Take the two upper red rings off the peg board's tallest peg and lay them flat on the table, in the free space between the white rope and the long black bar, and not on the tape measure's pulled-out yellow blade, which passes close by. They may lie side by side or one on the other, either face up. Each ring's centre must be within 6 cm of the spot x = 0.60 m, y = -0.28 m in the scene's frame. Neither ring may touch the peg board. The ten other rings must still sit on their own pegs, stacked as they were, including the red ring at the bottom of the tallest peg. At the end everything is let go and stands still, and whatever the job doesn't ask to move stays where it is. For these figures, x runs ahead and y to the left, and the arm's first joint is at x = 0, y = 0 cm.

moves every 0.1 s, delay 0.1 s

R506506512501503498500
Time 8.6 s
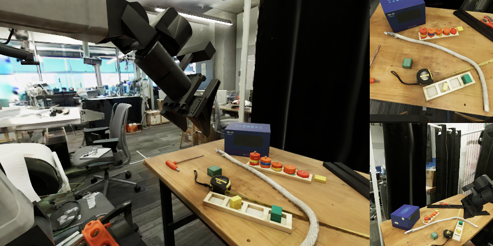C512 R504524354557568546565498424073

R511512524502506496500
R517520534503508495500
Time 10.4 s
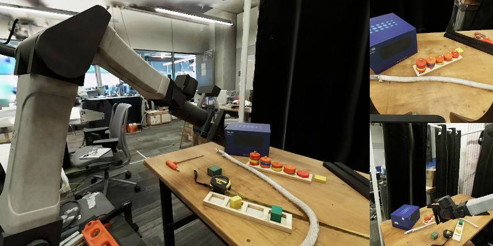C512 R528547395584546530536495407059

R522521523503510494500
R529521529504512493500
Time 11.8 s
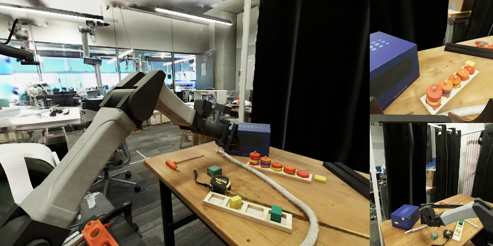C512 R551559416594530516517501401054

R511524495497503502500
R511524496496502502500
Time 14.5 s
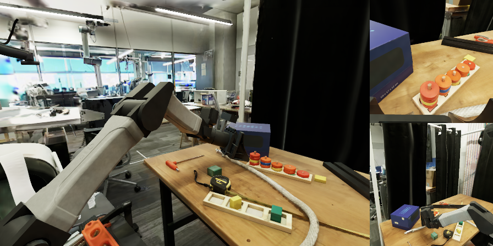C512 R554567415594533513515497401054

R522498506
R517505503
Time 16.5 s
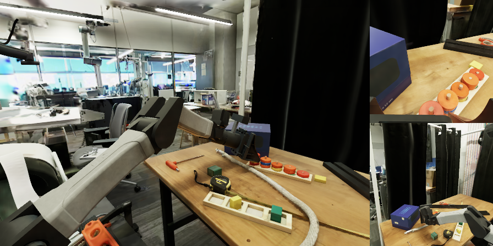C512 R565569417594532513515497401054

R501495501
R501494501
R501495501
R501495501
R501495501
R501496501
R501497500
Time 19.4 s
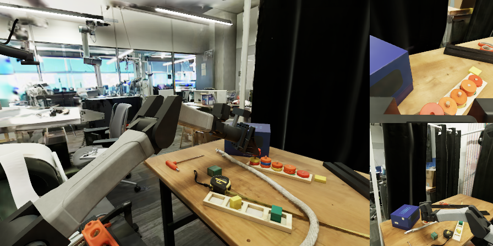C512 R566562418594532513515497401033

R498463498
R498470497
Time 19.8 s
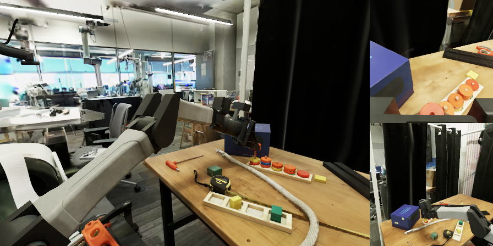C512 R566558418593533513515497401033

R500481500
R500482500
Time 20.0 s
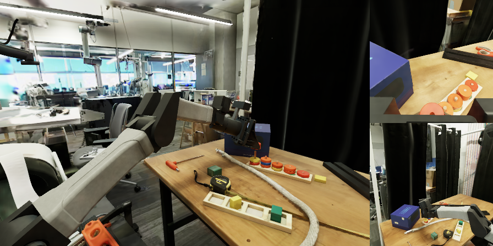C512 R566558418593534513515496401033

R500481500
R500482500
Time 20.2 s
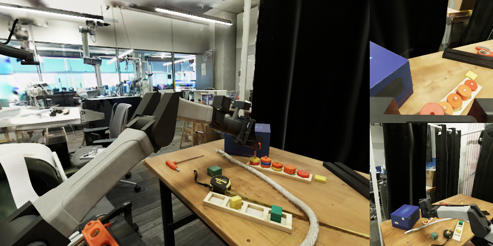C512 R566557418593533513515496401033

R500485501
R500492501
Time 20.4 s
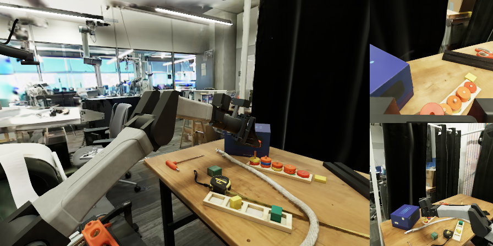C512 R566553418594532513515498401033

R500500500
R500505500
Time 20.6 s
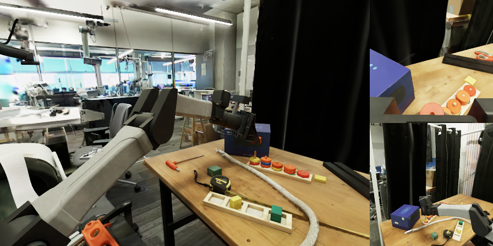C512 R566551418594531514515499401033

R500506500
R500506500
R500506500
R500506500
R500505500
R500505500
R500505500
R500505500
R500505500
R500505500
R500505500
R500505500
R500504500
R500504500
R502504493499503500490
R504504486499506500490
R509504472499512501490
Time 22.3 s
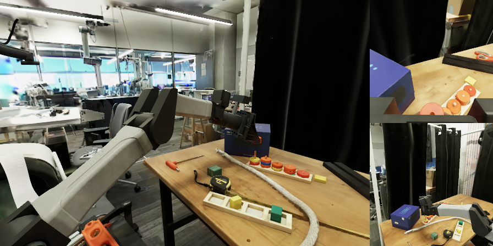C512 R566551417594531513514498401033

R513504459499516501490
R511504463499514501490
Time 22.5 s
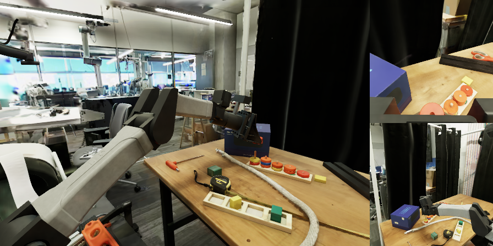C512 R568552414595531508508498400033

R512503459499515501490
R512495458501516500490
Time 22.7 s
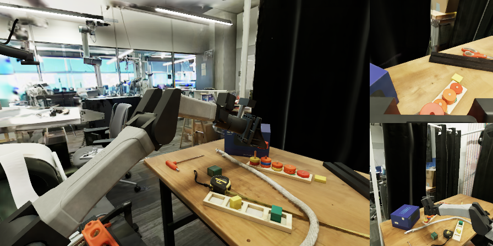C512 R571556406594533498500496400033

R512489458502517498490
R513489454502517498490
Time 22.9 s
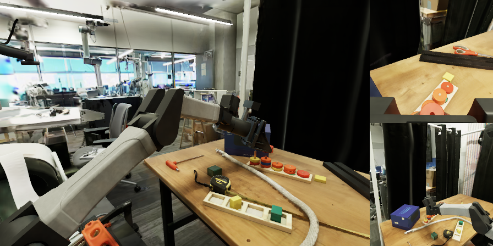C512 R574557400594533491492496400033

R515487452501517498490
R515484453502515498490
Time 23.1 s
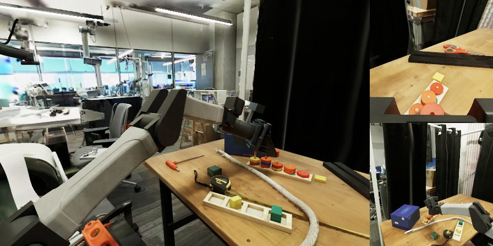C512 R576559395593533485486495401033

R516482454502514497490
R516484455502512497490
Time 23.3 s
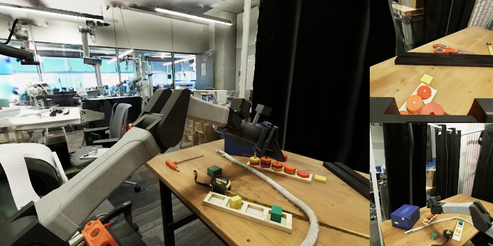C512 R580559386592533477478494403033

R515485457502510497490
R516486459503507497490
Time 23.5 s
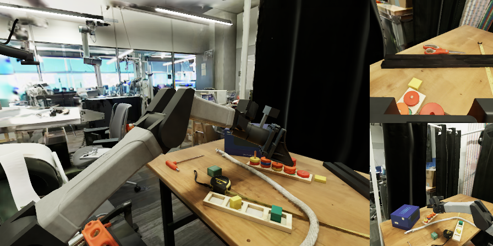C512 R582561381590534473474493404033

R519484460504505496490
R521482464505504494490
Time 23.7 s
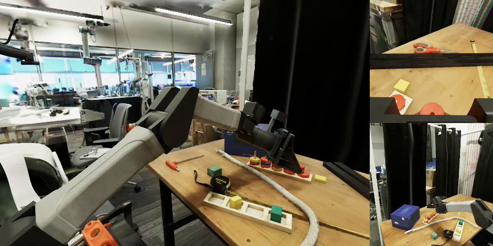C512 R584563373588535469470491405033

R523482468505501494490
R524484470505499494490
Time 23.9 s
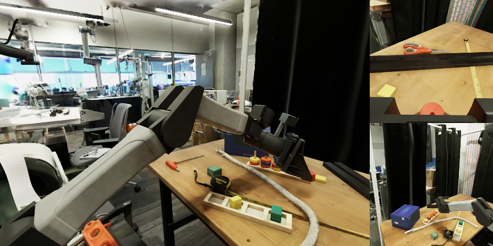C512 R587564366588535466467492406033

R522486473504497494490
R522491474504497494490
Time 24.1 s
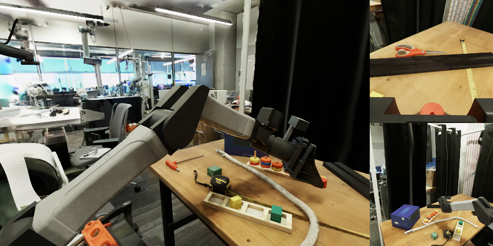C512 R591566360587535466466493406033

R523494475504496494490
R523494479504496494490
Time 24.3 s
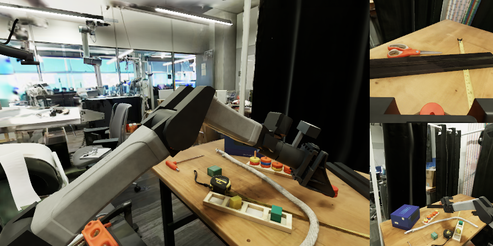C512 R594569355587535466466493406033

R517491489503496494490
R513497493502497495490
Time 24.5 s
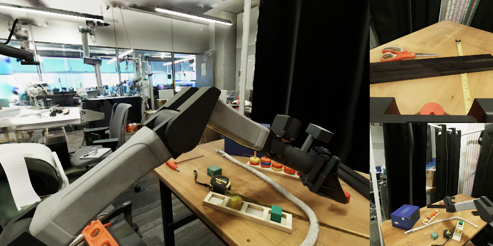C512 R597568350588533466466496406033

R509507496502497497490
R507514497501496498490
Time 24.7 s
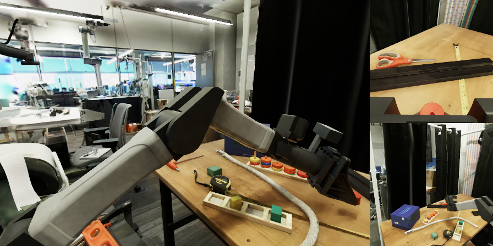C512 R599567349589532467466498406033

R505520497500497500490
R503521496
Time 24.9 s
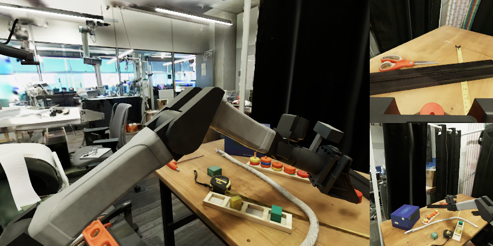C512 R600567350590531469467499405033

R502522495
R501519497
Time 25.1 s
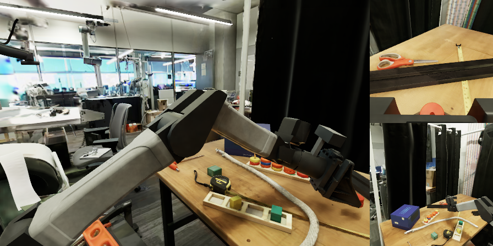C512 R600570348589532468467498406033

R501516499
R501516499
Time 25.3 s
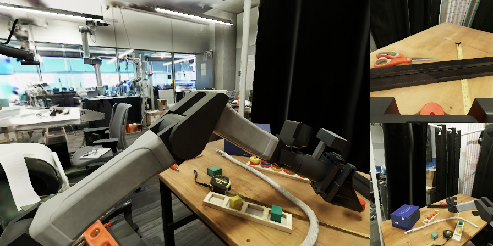C512 R601571348589532468467498406033

R501517499
R500519498
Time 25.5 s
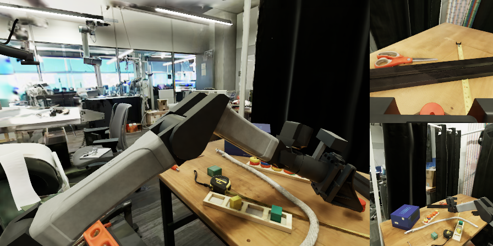C512 R601572348590531469467499405033

R499520497
R499517498
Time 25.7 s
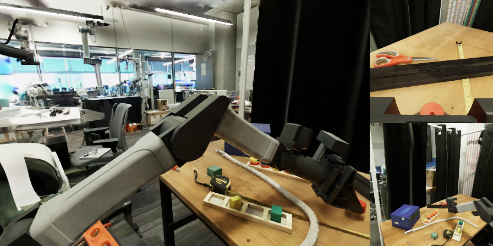C512 R601573348590531469467499406033

R499514499
R499512500
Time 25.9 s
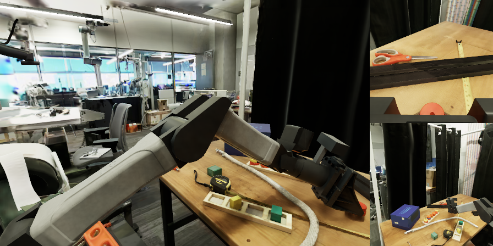C512 R601574347590531468467498406033

R499511500
R499511500
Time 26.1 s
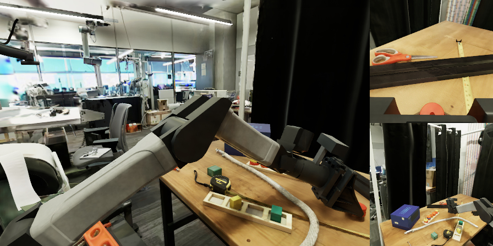C512 R601574348590531469467498405033

R499511500
R498511499
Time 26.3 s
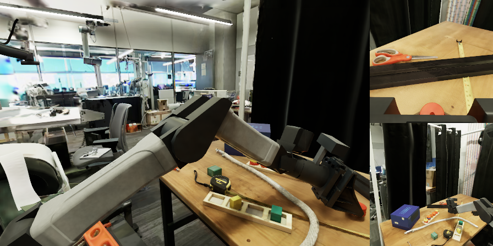C512 R602574348590531469468499405033

R498509499
R499504499
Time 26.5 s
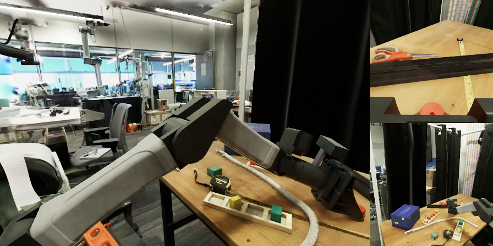C512 R601577347590532469468498405033

hold
R500499500500500500525
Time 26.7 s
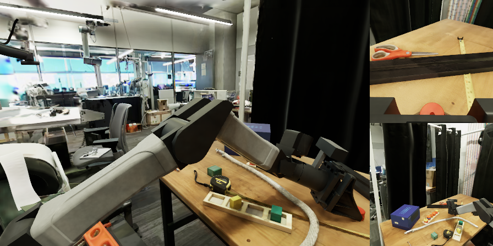C512 R601576347590532470469498405033

R500500500500500500525
R500499500500500500524
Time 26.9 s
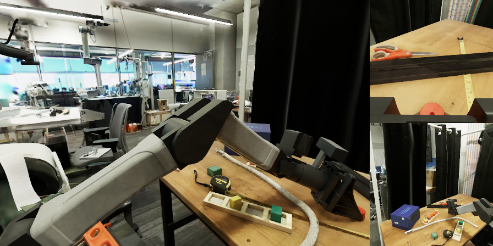C512 R601576347590532470469498405052

R500500500500500500505
hold
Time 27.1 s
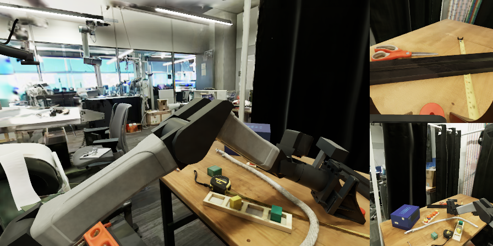C512 R601576347590532470469498405057

hold
hold
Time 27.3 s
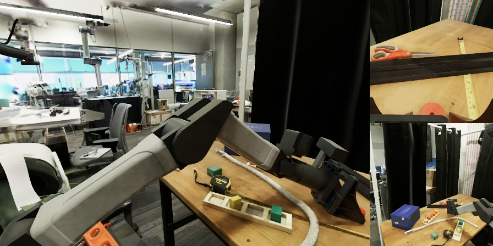C512 R601576347590532470469498405057

hold
R500494500500500500506
R500488500500500500506
R498475500501500502508
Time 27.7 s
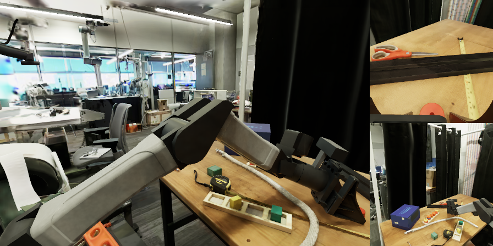C512 R601576347590532470469498405062

R497463501502500504500
R490449504503500506508
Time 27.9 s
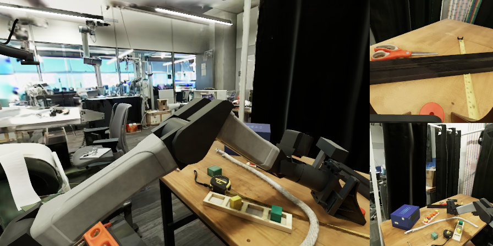C512 R601576347589533469469497405065

R483436507503500507505
R476426511505500505507
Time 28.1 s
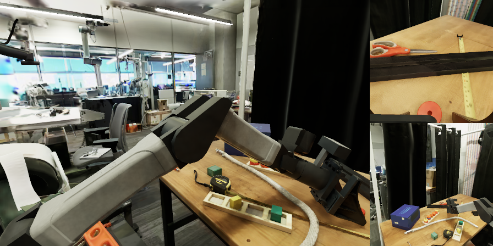C512 R598573346586540469469493405071

R482433510505500501500
R478435515506500501500
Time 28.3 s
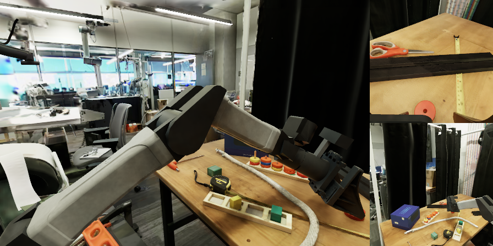C512 R596566346586541469468494405073

R482454514505500501500
R485468511503500501500
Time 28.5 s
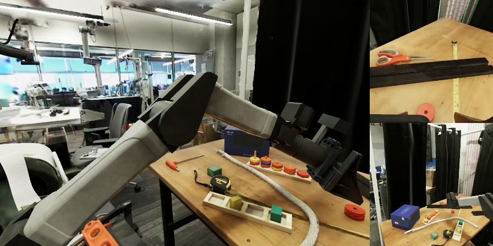C512 R594561348585542469468495405073

R491474508
R494474505503500499500
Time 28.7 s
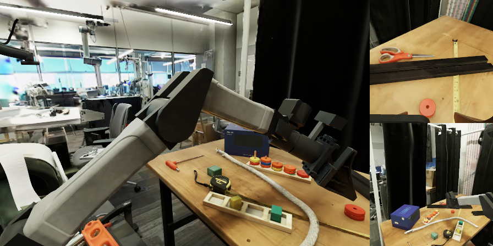C512 R593561348585544469469494405073

R496472505503500498500
R497471505504500497500
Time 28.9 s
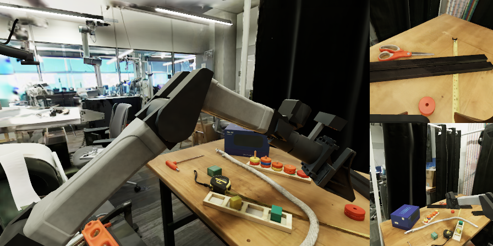C512 R592562348584545469469493405073

R499470506504500496500
R501472506503500495500
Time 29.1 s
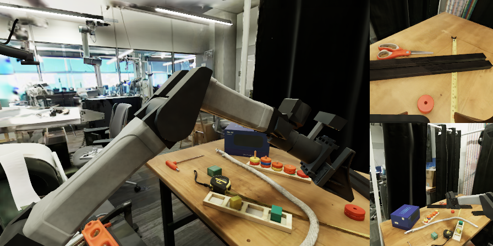C512 R591559348584545469468494405073

R502481506502500496500
R501494503
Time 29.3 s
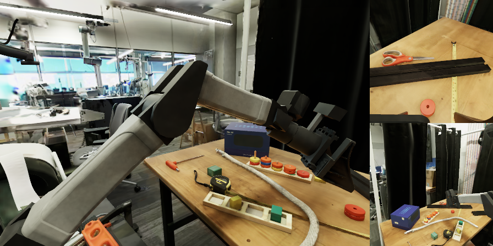C512 R592553350586542471468498405073

R500506500
R499511497
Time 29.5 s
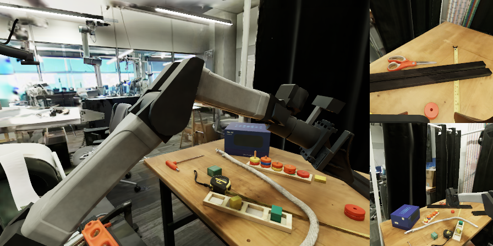C512 R592551351586542471469499405073

R499511497
R499511497
R499511497
R499511497
R499511497
R499510497
R499510497
R499510498
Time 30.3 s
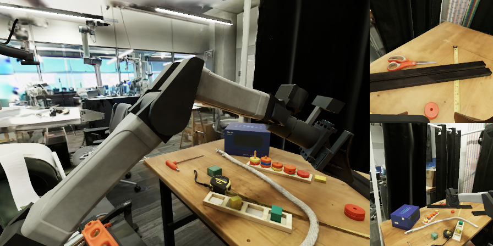C512 R592552350586542471469499405073

R500508498
R500507499
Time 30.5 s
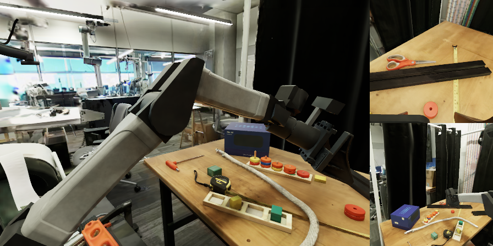C512 R592553350586542471468498405073

R500505499
hold
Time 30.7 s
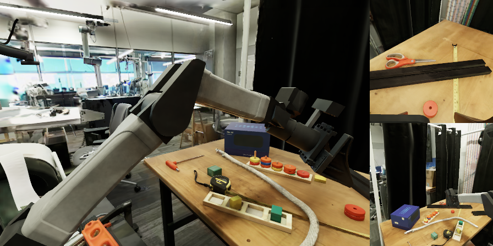C512 R592554350585543470468498405073

hold
R501498501
